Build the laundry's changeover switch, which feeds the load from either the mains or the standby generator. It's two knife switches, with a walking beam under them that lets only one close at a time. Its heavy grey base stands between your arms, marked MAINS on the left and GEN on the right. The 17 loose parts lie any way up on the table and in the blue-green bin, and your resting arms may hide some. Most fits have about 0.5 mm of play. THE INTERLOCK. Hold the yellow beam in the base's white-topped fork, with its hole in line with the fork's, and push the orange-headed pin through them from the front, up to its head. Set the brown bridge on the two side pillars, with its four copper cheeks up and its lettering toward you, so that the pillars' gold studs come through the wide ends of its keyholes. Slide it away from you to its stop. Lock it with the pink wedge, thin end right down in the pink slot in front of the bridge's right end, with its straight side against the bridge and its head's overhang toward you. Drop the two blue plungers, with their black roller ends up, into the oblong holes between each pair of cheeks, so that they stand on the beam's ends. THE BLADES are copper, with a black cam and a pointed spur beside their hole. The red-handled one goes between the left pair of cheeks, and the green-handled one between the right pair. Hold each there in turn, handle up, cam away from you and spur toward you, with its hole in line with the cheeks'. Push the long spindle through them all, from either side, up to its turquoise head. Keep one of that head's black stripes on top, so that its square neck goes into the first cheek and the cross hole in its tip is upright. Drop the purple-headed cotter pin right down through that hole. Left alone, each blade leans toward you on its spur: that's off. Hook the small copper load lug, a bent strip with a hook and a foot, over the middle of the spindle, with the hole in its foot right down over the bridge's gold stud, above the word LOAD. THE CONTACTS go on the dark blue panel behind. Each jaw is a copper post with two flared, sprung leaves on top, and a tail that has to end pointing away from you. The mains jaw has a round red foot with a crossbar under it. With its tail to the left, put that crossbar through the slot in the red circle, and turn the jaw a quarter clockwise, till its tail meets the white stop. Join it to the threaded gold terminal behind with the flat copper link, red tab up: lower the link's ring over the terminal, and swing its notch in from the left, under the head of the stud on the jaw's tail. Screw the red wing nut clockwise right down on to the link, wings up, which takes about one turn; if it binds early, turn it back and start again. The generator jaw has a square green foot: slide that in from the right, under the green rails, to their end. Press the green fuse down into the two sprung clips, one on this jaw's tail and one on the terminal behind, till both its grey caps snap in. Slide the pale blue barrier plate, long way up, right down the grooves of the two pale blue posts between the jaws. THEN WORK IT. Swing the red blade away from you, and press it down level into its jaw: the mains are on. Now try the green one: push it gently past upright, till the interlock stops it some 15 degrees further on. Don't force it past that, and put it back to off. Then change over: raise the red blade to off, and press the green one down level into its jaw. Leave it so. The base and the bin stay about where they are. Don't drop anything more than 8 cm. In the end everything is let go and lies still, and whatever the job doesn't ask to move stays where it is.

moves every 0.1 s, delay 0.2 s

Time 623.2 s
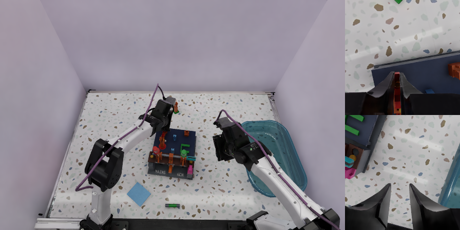C556 R550706345483582555595499530029 L492727391524576560593499464008

L500500500500500500492
L497500502500495500492
hold
hold
hold
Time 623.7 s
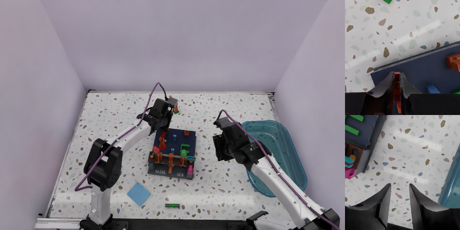C556 R550706345483582555595499530029 L493727391528576558591499458008

L499500501500500500516
L499500501500500500516
L499500501501500500514
L501498505
L502497506504500499500
L502497506503500499500
L503497506503500499500
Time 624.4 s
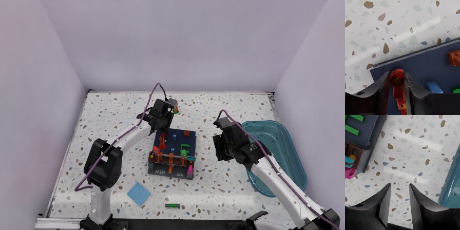C556 R550706345483582555595499530029 L492728389527578556591499458023

L502494505503500499500
L502492505
L501490503
L501487503
L500485502
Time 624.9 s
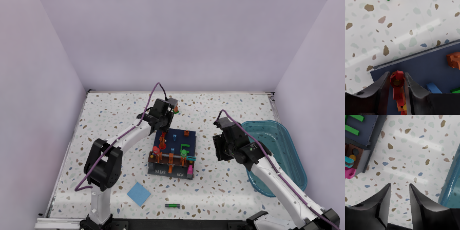C556 R550706345483582555595499530029 L492728390528577557591499458023

L499483502
L498480502503499500500
L497476504504498500500
L497482503504498500500
L497489501502498501500
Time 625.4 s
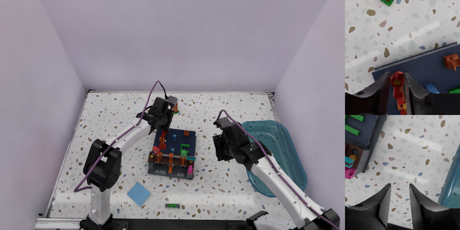C556 R550706345483582555595499530029 L493724391528576559591499458023

L498498498
L499504496499500501500
L499507495
L499507495
L499507495
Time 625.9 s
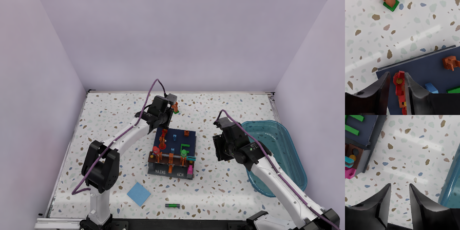C556 R550706345483582555595499530029 L492721392528574561591500459023

L500504496
L500502497
L500503497
L500503497
L500502497
L501501498
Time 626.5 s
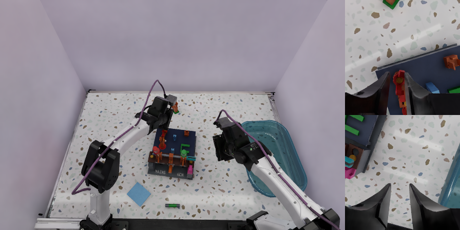C556 R550706345483582555595499530029 L492723391527575560591500459023

hold
hold
hold
hold
hold
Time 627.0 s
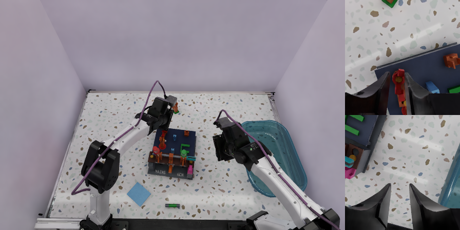C556 R550706345483582555595499530029 L492723391527575560591500458023

hold
L501503499499505501500
L502506499499510501500
L502506499499510501500
L502508499499513501500
L503511498500516502500
L501511499500514502500
L499512501499510501500
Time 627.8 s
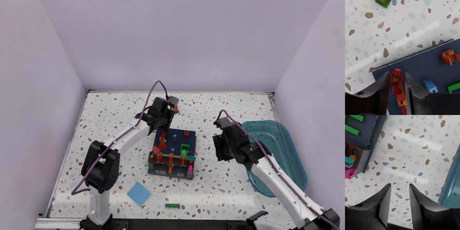C556 R550706345483582555595499530029 L494723389533575557587500450023

L497512503499506501500
L497511503499504501500
L497512503
L497512502
L496511502
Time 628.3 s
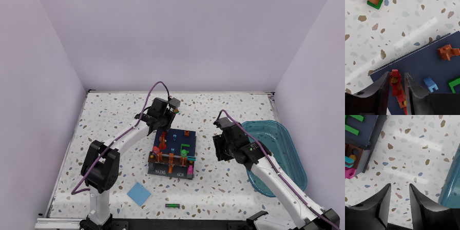C556 R550706345483582555595499530029 L495724389537575555583501444023

L496512502
L496512502
L497511502
L498511501
L499511500
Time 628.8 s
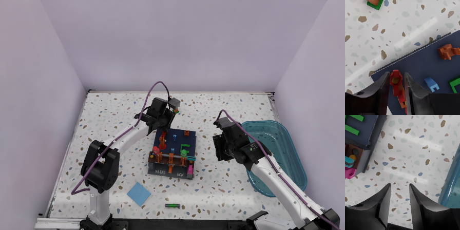C556 R550706345483582555595499530029 L494724390537574555582501443023

L500509499
L500504500
hold
hold
hold
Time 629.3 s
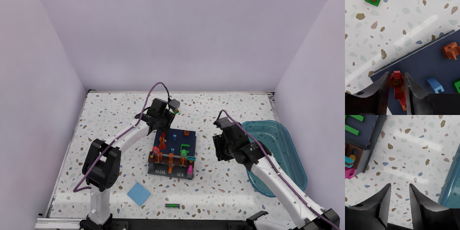C556 R550706345483582555595499530029 L494727389537576553582501442023

L500499500500499500476
L500499500500499500476
L500499500500499500485
L501499499500499499492
L501499499500499499492
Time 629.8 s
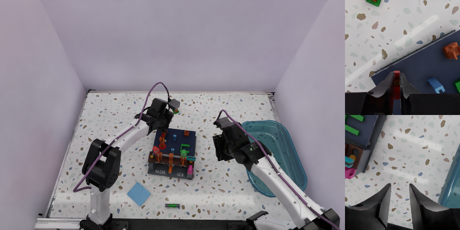C556 R550706345483582555595499530029 L493727390537576554582501442008

L501499499500499499492
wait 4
L501500498499508501492
L502501498499516502492
L504501496499524503492
L504501496499530503492
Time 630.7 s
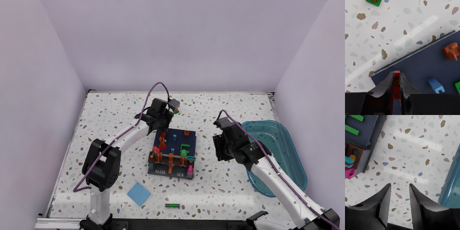C556 R550706345483582555595499530029 L494727390538576553580501441008

L504501495499532503492
L504501494499534502492
L504501494500534502492
L503501494500535502492
L503501493500535502492
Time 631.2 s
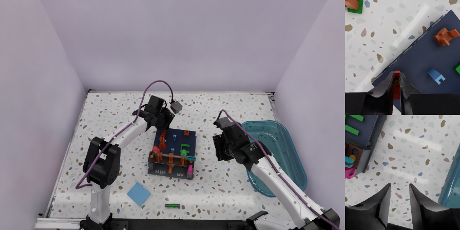C556 R550706345483582555595499530029 L495727388552577538558501419008

L502501493501535501492
L502501493501535501492
L501501493501536500492
L501501492501536500492
L500500492502536499492
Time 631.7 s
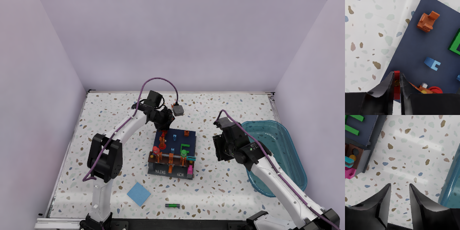C556 R550706345483582555595499530029 L496727386560578516526500403008

L499501492502536499492
L499501492502535499492
L498501493502536499492
L498500493503536498492
L496503494503531498492
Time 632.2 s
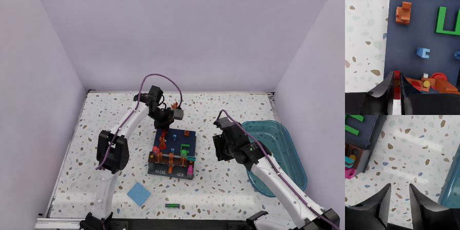C556 R550706345483582555595499530029 L496727384561579492490497400008

L500500500500500500492
L500500500500500500492
L500499502
L500499503
hold
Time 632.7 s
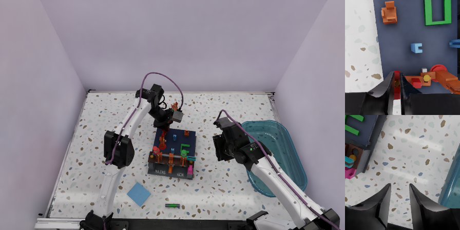C556 R550706345483582555595499530029 L496727384560578483478496402008

hold
hold
hold
hold
hold
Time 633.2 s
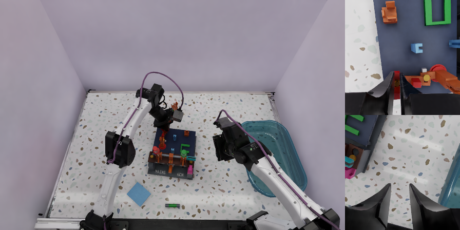C556 R550706345483582555595499530029 L496727384560578483478495402008

hold
hold
hold
L500499500501501500516
L500499500501501500516
L500499500501501500515
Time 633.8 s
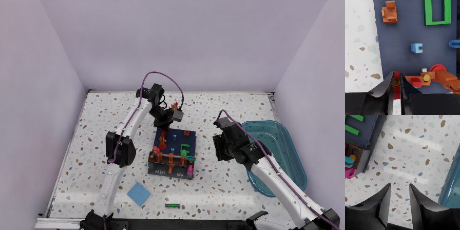C556 R550706345483582555595499530029 L496727384559579483478495403008

L500500498
L500499496
L499499496
L500499496
L499496496
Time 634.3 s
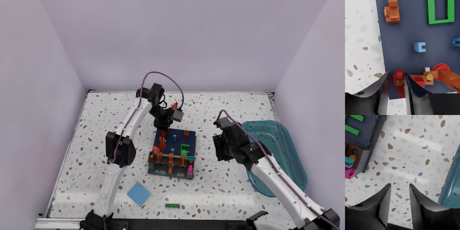C556 R550706345483582555595499530029 L496727385559579484477497403023

L500494496
L500491496
L499493496
L497497495496496503500
L494499496495493505500
L492495497495487508534
L490488500496481510534
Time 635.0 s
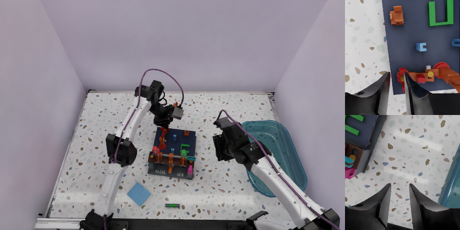C556 R550706345483582555595499530029 L496723386560579487478500402023

L491484502497475511525
L493481502498472511500
L496476503500470510500
L498468506503470508500
L498467508504469506500
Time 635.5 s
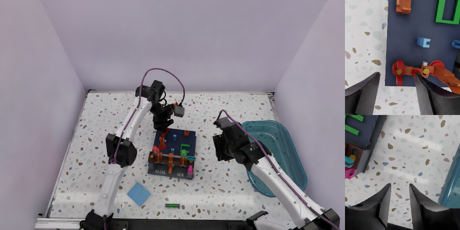C556 R550706345483582555595499530029 L492723386550586494501492400057

L497470507503468505500
L496474506503467504500
L497475505503467503500
L498478505503467503500
L500478507505467502500
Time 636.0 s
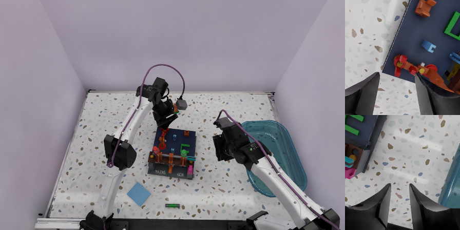C556 R550706345483582555595499530029 L491718387541591509534494406057

L500482506504466501500
L499484504504466500500
L499484506505466499500
L499484506506466499500
L500486507507466499500
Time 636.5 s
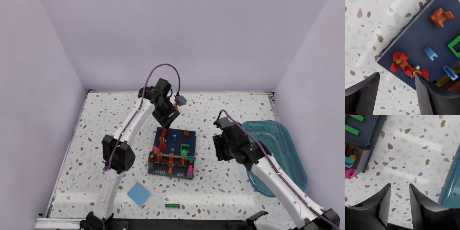C556 R550706345483582555595499530029 L491718387530593520564496423057

L500488506507466499500
L500491506507466498500
L500492506508466497500
L500494507508467497500
L501494508509469496500
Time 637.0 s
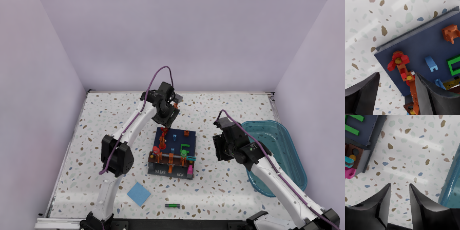C556 R550706345483582555595499530029 L490721386518594529586499449057

L503492510509474496500
L502491508508481497500
L502489507508487497500
L501491504507491498500
L500494502505494498500
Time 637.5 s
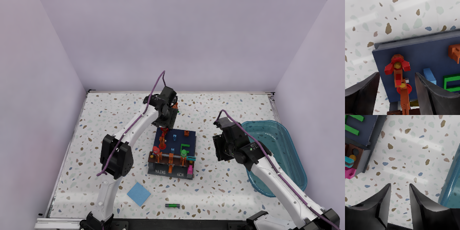C556 R550706345483582555595499530029 L490724387510593534596500472057

L501492502505495498500
L502489504506496498500
L502487504506496498500
L502485504506496498500
L501484504506496498500
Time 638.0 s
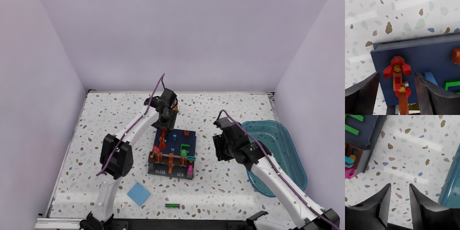C556 R550706345483582555595499530029 L490727386509594533597500474057

L501485504506496498500
L501485504506496498500
L501485504506497498500
L501488503505498499500
L501494502503499500500
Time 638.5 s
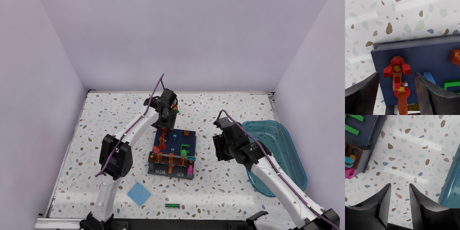C556 R550706345483582555595499530029 L490725386509593537597500476057

hold
L499506500
L499506499
L499506499
L499506499
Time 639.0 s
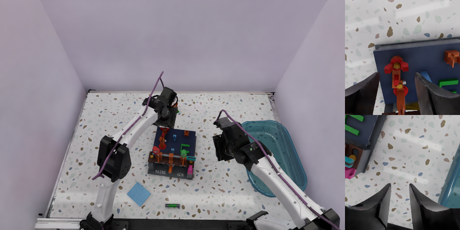C556 R550706345483582555595499530029 L491723387509591540597500477057

L499505499
L499505500
L499504500
L499504500
L499504500
L499504500
L500504500
L500504500
L500504500
L500503500
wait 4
L500501500500496499500
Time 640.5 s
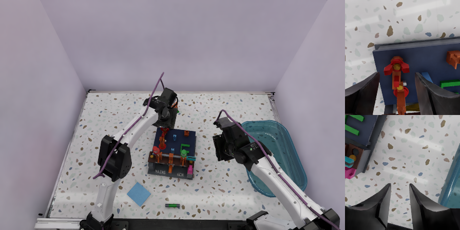C556 R550706345483582555595499530029 L491724387509592539597500477057

L500504500500492499500
L500507500501489500500
L499509500501488500500
L499511500501490500500
L500512500501493500500
L501508502501495500500
L502504502501496499500
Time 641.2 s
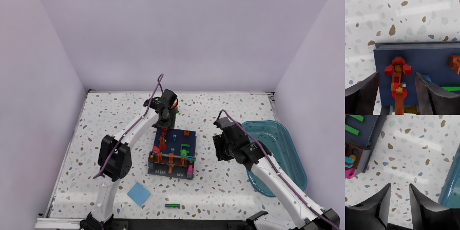C556 R550706345483582555595499530029 L490726386505592539599500486057

L502502502502497499500
L502501502502497499500
L502501502
L502501501
hold
